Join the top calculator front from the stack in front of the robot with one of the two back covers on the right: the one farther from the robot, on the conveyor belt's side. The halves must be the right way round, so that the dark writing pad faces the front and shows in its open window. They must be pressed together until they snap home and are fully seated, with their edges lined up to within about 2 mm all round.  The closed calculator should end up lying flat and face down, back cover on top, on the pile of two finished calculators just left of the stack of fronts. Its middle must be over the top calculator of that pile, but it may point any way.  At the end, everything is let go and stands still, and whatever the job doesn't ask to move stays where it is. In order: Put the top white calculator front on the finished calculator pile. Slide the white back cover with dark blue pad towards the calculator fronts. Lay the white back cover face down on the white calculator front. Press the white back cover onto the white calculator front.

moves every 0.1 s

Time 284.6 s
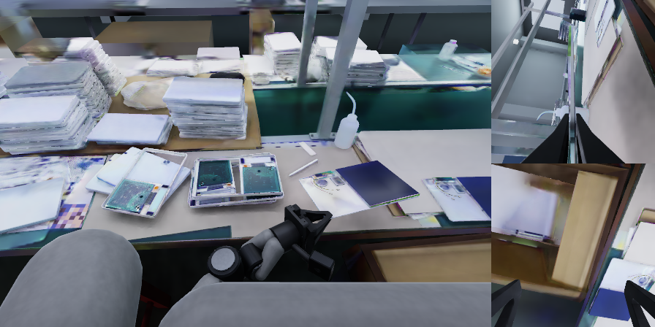C546 R619588303500600499474501597089e605495227 L548617325589500545511597479006e453608236

L499471510488500485495
L498471511488499485495
L497471511488499485495
L496474510488498485495
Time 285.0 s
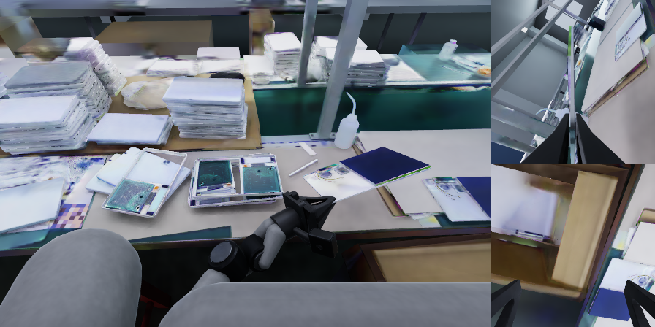C546 R619588303500600499474501597089e605495227 L548607329588491546530587461006e455609237

L495476509488498485495
L494480507486500486495e499500500
L494483506486500487495e497500501
L494486505486501488495
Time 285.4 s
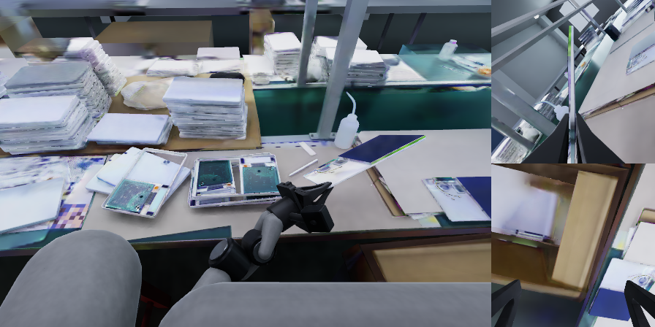C546 R619588303500600499474501597089e605495227 L545600332585485550545570445006e456609236

L495487503485502488495
L494489503485502489495
L493490502485502489495
L492492502484502489495
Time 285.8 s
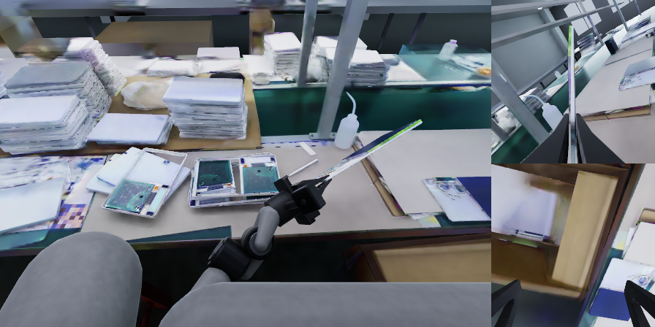C546 R619588303500600499474501597089e605495227 L544596334584483551552548429006e455609235

L492492502484502489495
L491493502485502489495e492498499
L490494503485501489495e490498500
L490496502485502490495
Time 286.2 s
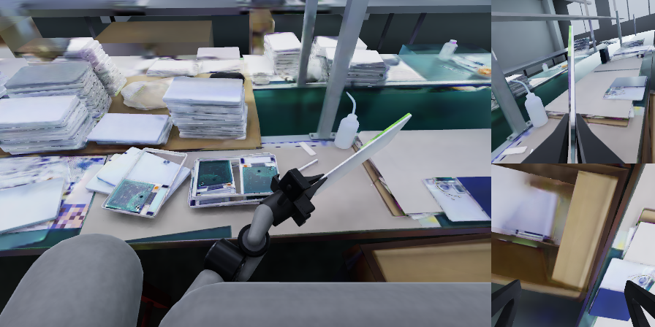C546 R619588303500600499474501597089e605495227 L541596334584484552554521419006e453608233

L489493503485501489495
L488494502485501489495
L489497500484502489495
L488499501484502489495e489497499
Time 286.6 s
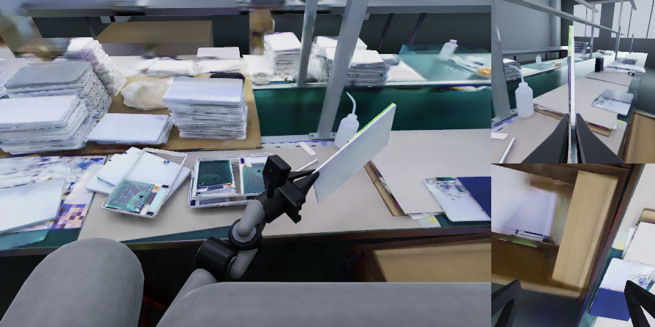C546 R619588303500600499474501597089e605495227 L537594335583483554554496416006e453608231

L488498501485501489495e487496501
L487500502485500491495
L487498502485499490495
L487499501485499490495
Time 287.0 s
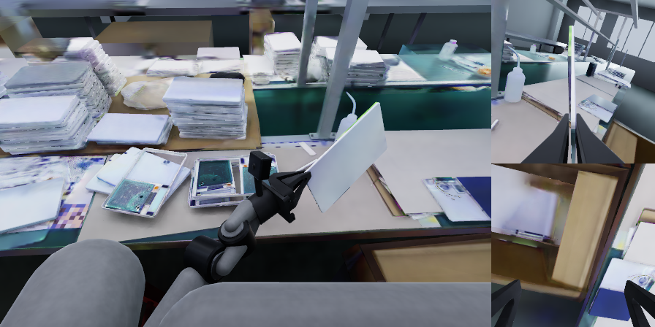C546 R619588303500600499474501597089e605495227 L533595335581485556549466420006e449607230

L487503500483500490495e490497497
L485502501484499490495e487496499
L486503500485499490495
L486504500484499490495
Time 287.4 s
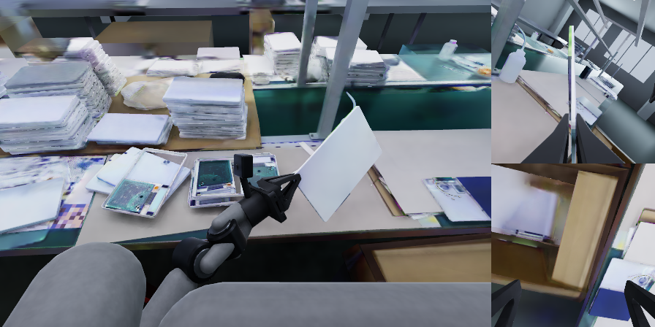C546 R619588303500600499474501597089e605495227 L528597335580487559543444429006e447606229

L486505499484500490495e492497496
L485504500484500490495e489496498
L485506499484500491495
L486506499484499490495
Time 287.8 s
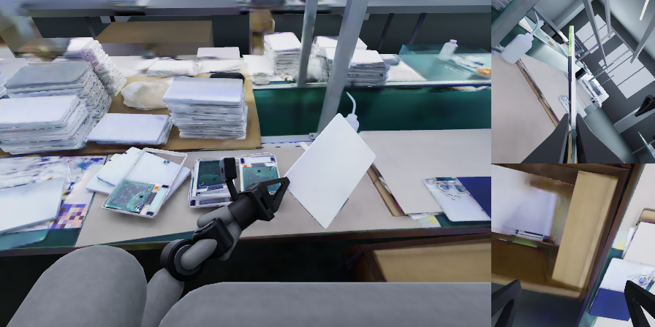C546 R619588303500600499474501597089e605495227 L522600334578491562532420448006e444604227

L487505498484499490495
L486506498484500490495e491496498
L486505499484500490495e489495500
L487508499485500492495
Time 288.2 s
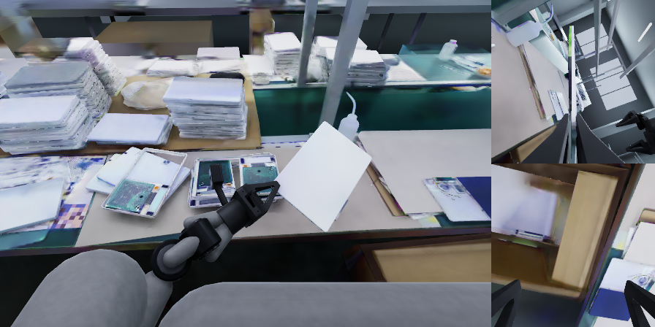C546 R619588303500600499474501597089e605495227 L517602334577494564518407469006e442603226

L489507500487500493495
L491505500490500494495
L494504500494499497495
L495504499495499498495
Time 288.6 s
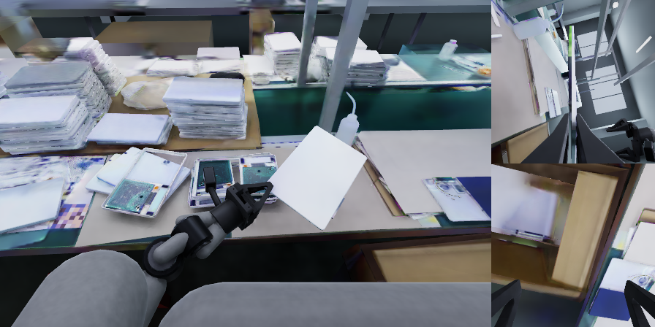C546 R619588303500600499474501597089e605495227 L514603334577496564512403479006e441603226

L494504499494500497495
L494504500494500497495
L494504500494500497495
L494503500494500496495
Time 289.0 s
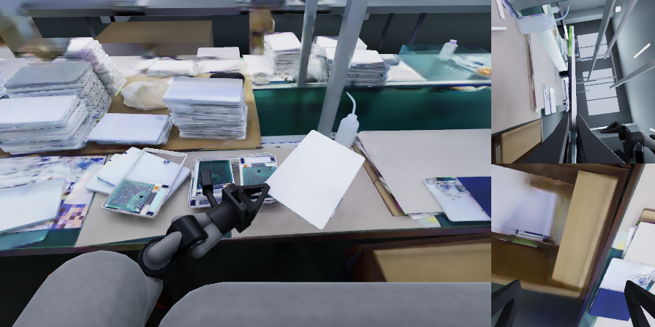C546 R619588303500600499474501597089e605495227 L512604334577497564506401489006e440602225

L495503500495499497495
L497503500e494497501
L498502500e494497501
L498501501
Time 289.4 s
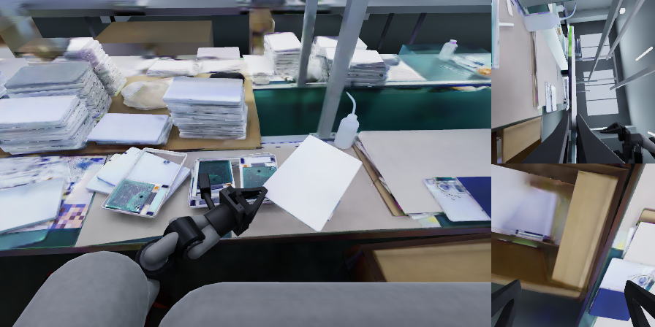C546 R619588303500600499474501597089e605495227 L511606333577500564506400493006e439601225

L498499501
L499498501
hold
hold
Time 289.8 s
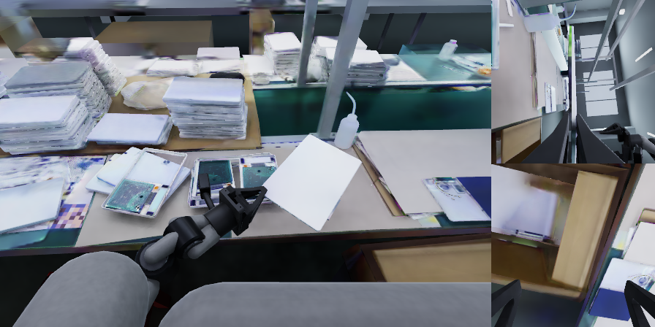C546 R619588303500600499474501597089e605495227 L511606333576500564506400493006e439601225

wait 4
B503500506
B506501512
B508501516
B511502518
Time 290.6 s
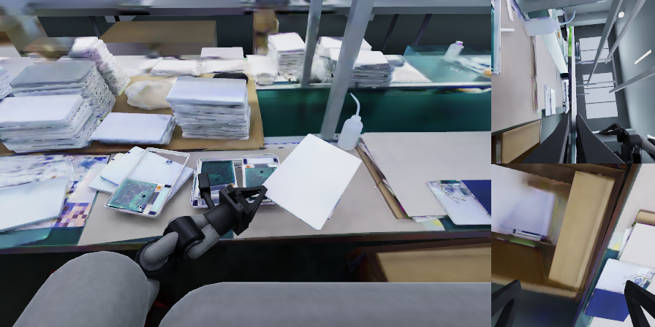C546 R619588303501600499474501597089e605495227 L511606333576499565506400493006e439601225

B511502519
B512503518
B512503518
B512503518
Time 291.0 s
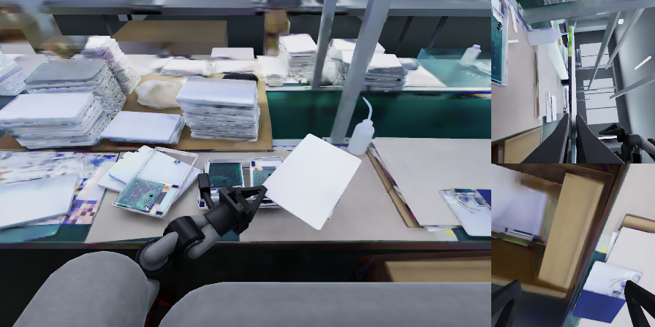C546 R619588303501600499474501597089e605495227 L511606333576499565506400493006e439601225

B512503518
B512502518
B512502518
B512502518
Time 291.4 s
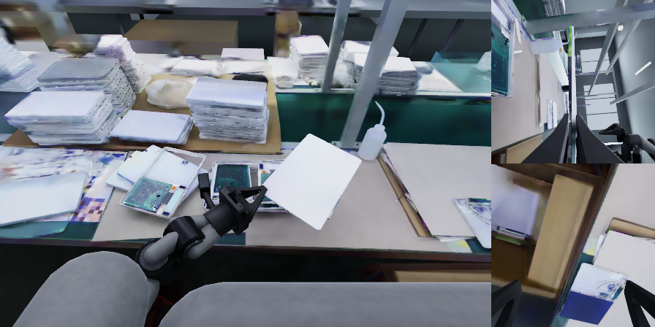C546 R619588303501600499474501597089e605495227 L511606333576499565506400493006e439601225

B512503518
B512503519
B512503519
B512503518
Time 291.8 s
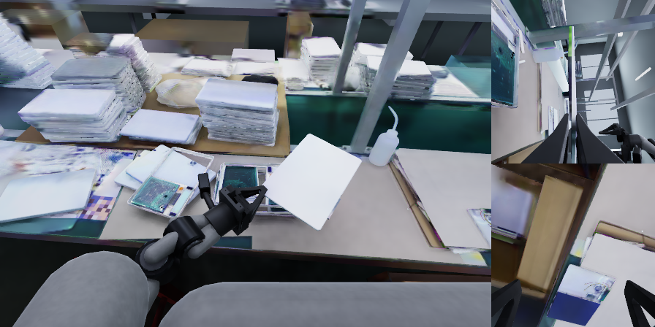C546 R619588303501600499474501597089e605495227 L511606333576499565506400493006e439601225

B512503518
B511503518
B511502518
B511502518
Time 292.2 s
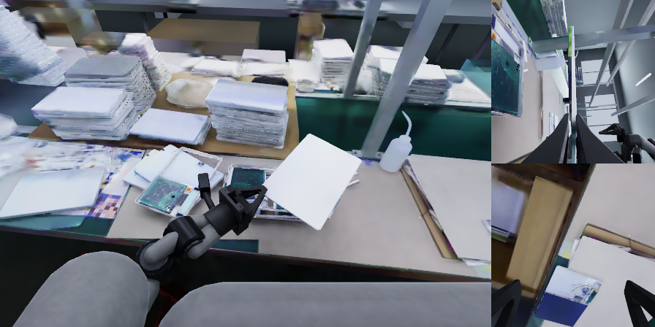C546 R619588303501600499474501597089e605495227 L511606333576499565506400493006e439601225

B512502518
B512503518
B512503518
B512503518
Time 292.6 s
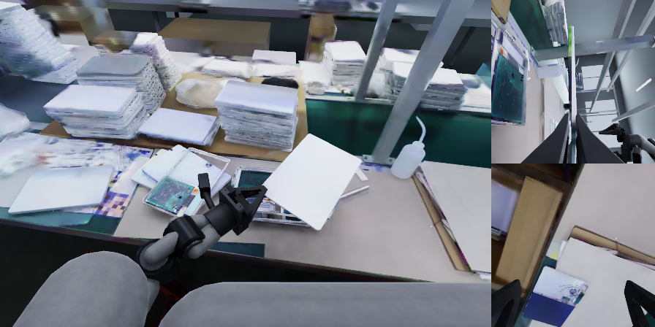C546 R619588303501600499474501597089e605495227 L511606333576499565506400493006e439601225

B512502519
B512502518
B512502518
B512503518
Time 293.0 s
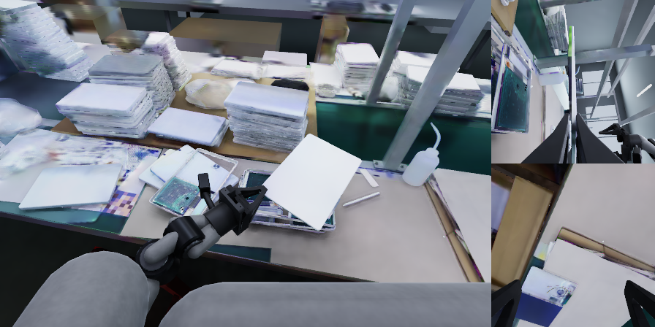C546 R619588303501600499474501597089e605495227 L511606333576499565506400493006e439601225

B512503518
B512503518
B512502518
B512502518
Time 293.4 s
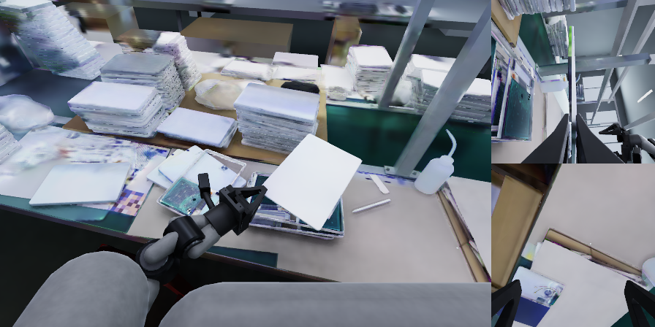C546 R619588303501600499474501597089e605495227 L511606333576499565506400493006e439601225

B512502518
B512503518
B512503519
B512503518
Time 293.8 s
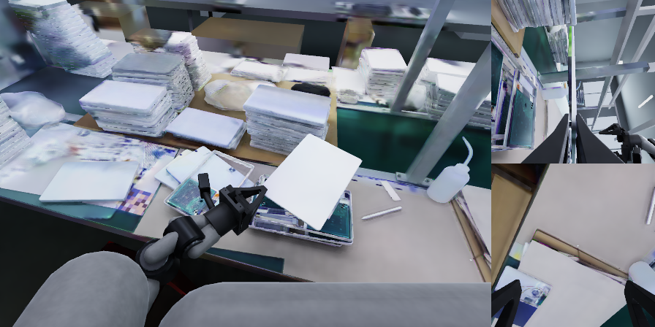C546 R619588303501600499474501597089e605495227 L511606333576499565506400493006e439601225

B512502518
B512502518
B512502518
B512502519
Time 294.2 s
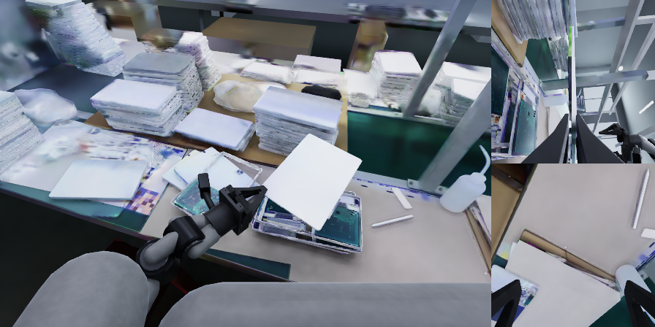C546 R619588303501600499474501597089e605495227 L511606333576499565506400493006e439601225

B512502518
B512503518
B512503518
B512503518
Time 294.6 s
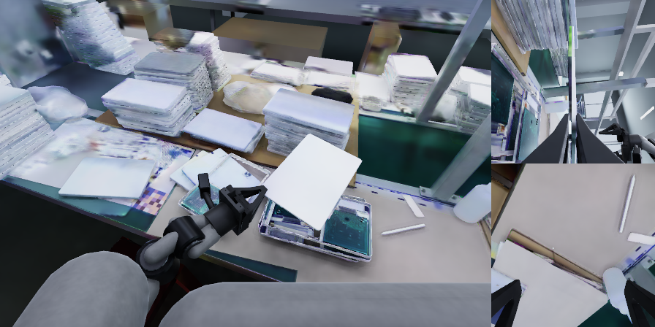C546 R619588303501600499474501597089e605495227 L511606333576499565506400493006e439601225

B512502518
B512502519
B512502519
B512502518
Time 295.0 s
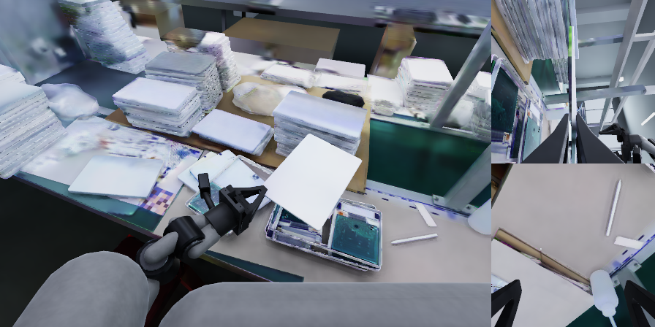C546 R619588303501600499474501597089e605495227 L511606333576499565506400493006e439601225

B512502518
B512502518
B512502518
B512503518
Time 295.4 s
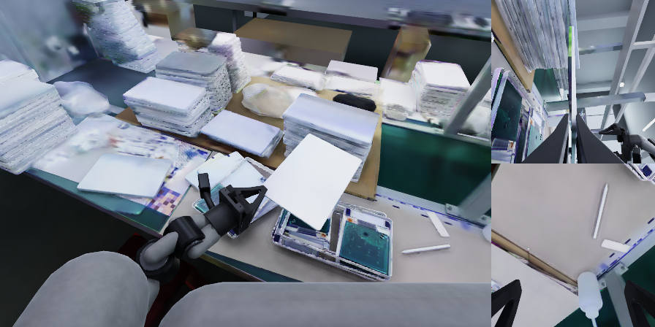C546 R619588303501600499474501597089e605495227 L511606333576499565506400493006e439601225

B512503518
B512503518
B512502518
B512502518
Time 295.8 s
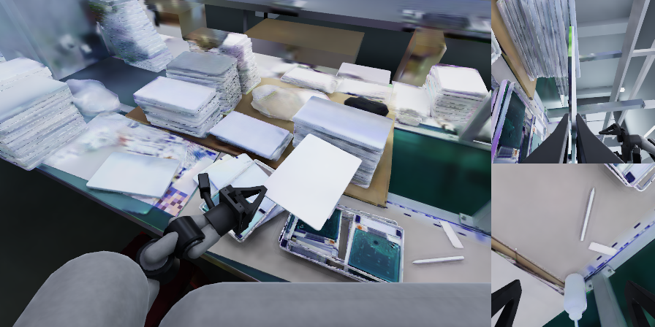C546 R619588303501600499474501597089e605495227 L511606333576499565506400493006e439601225

B512502518
B512502519
B509502513
B506501507
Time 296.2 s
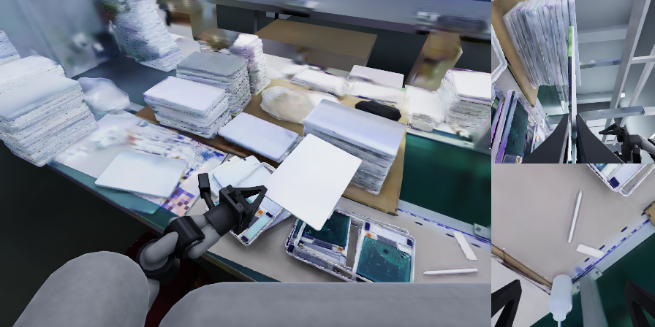C546 R619588303501600499474501597089e605495227 L511606333576499565506400493006e439601225

hold
hold
hold
hold
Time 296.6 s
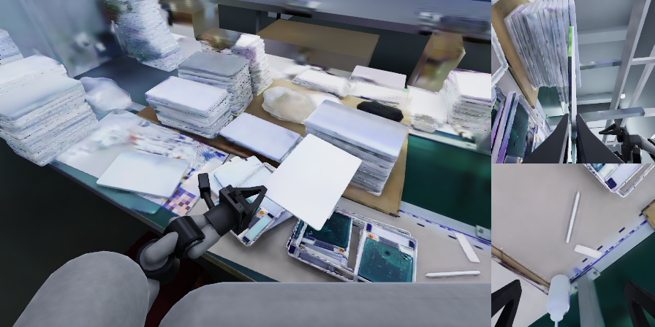C546 R619588303501600499474501597089e605495227 L511606333576499565506400493006e438601225

R486501505500502501460 L486505504499501500495
R471501510501504502460 L474509507498502500495
R463500512502505502460 L467515509497503502495
R475501508501503501460 L480511504497503501495
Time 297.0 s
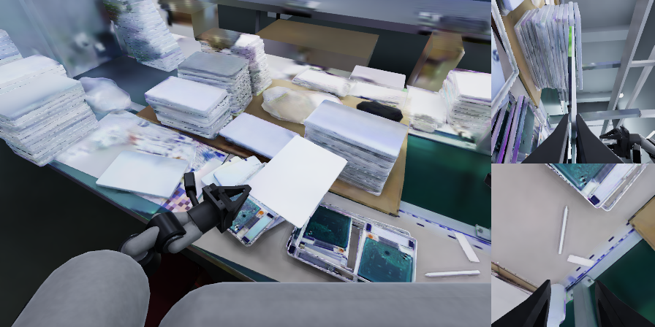C546 R609588307499600501479498598029e605496226 L501608336577501563505400495006e434598227

R477501507501503501462 L480509506498502501495
R472501510501505502479 L475510506498503500495
R462501512501504503500 L466513510498502501495
R475502508 L478509506
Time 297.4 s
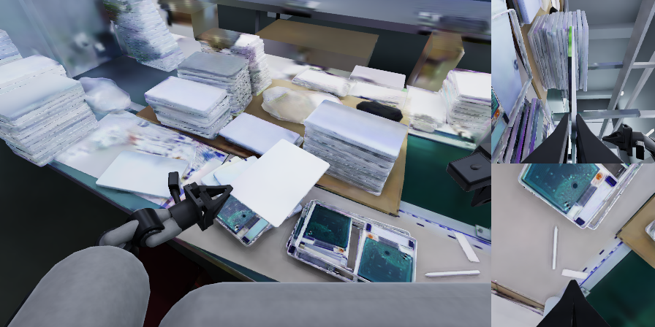C546 R597588311497600503485497599000e607497228 L491612339579502561504400498006e430596230

R475500508501502501500 L479508506498502501495
R471500510501505501500e509514507 L474510506497504500495e496499511
R462500512502503502500e511517511 L465513511497502501495e495498514
R473500509501501502500 L478506508
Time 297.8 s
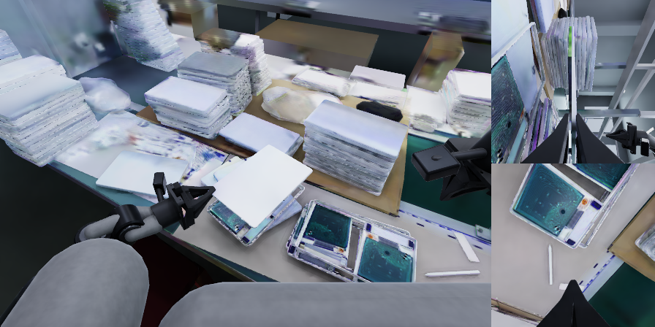C546 R586588314495600505491495599000e610502231 L481616341581505559504400502006e427594234

R475499511502502501500 L481507506499502500495
R471500511502505501500 L476512506498503500495
R461500512502503502500 L469518509497502501495
R473500510 L481511506498502501495
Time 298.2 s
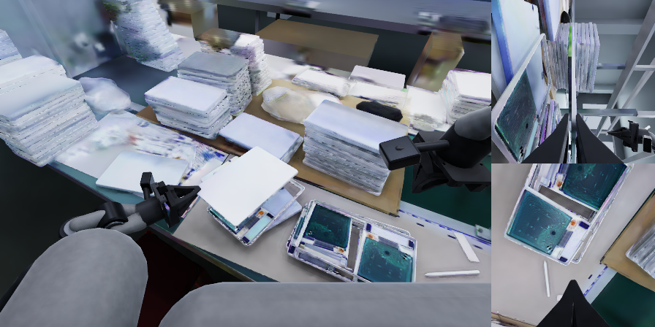C546 R575588318494600506496494600000e613505239 L471620344582505557504400504006e425592239

R474500510502502502500 L492515503e505505508
R470500512502505502500 L498522500e509510506
R461500513502503502500 L497529500
R471501509502501502500e494502523 L499520499
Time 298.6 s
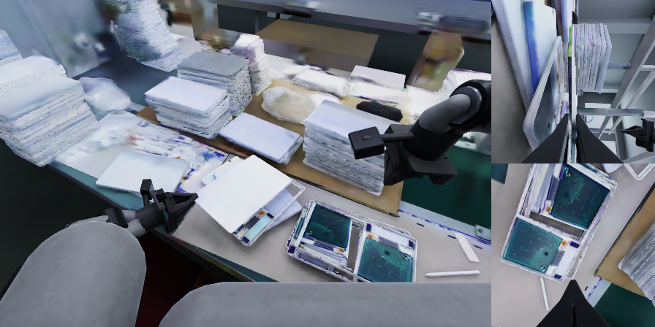C546 R563588321492599508502492600000e614510250 L469628344583507556505400505006e426593242

R472500509502502502500e490498523 L500506501
R472495516504505500500
R464494520505503501500
R475502508
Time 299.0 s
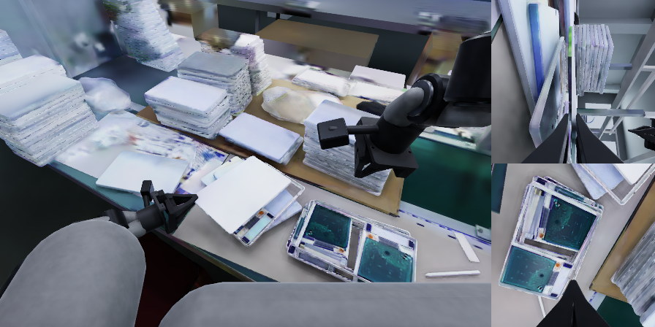C546 R551587326491599512507489599000e611510262 L469629344583506556505400505006e427594242

R477503510501503501500
R473504512501506501500e485504534
R462504512502504502500e481506539
R474500508
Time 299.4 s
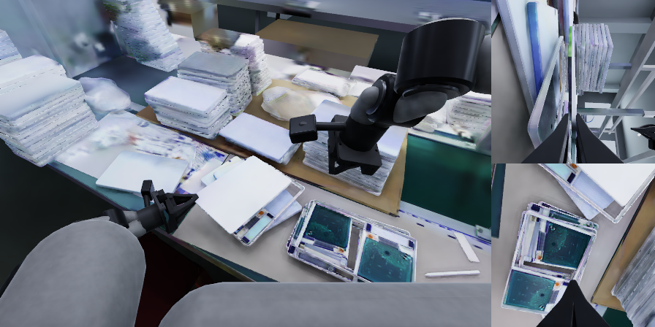C546 R542588328490599513514488598000e606513273 L469628344583506556504400505006e427594242

R475499511502503501500
R474502513502506501500
R464504512501504502500e477514535
R474507504e481503521
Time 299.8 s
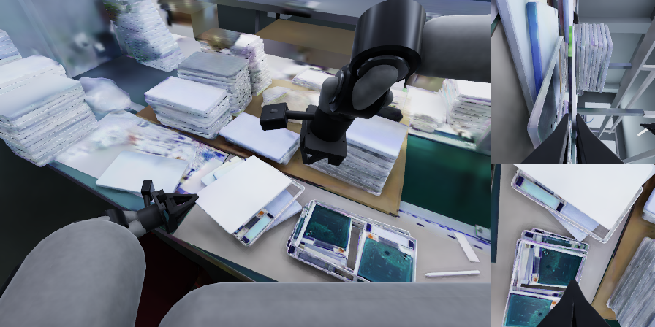C546 R529587334489598517519486597000e599518286 L469628344583506556504400505006e427594242

R477503508501503501500
R471499513503505501500
R465501513502504502500e471508526
R474507504499502501500e477496514
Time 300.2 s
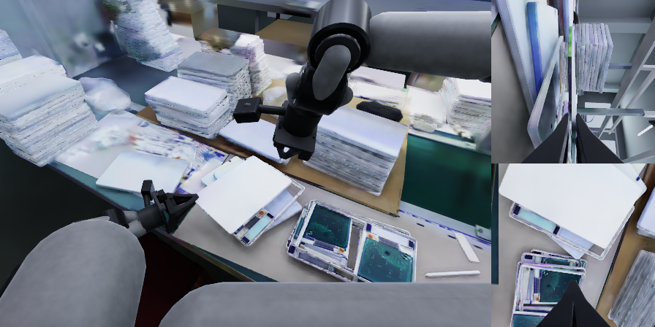C546 R518588337488598518525485596000e590521295 L469628344583506556504400505006e427594242

R482503506501502500500
R481497511502503501500
R482500508501503501500e481490506
R484501505e482484502
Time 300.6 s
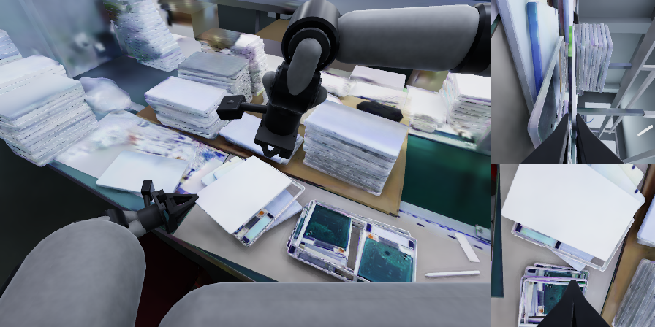C546 R511587339487597519529485595000e584519298 L469628344583506556504400505006e427594242

R491500506502502499500
R491499506
R493501504e489489498
R495502503e490485496
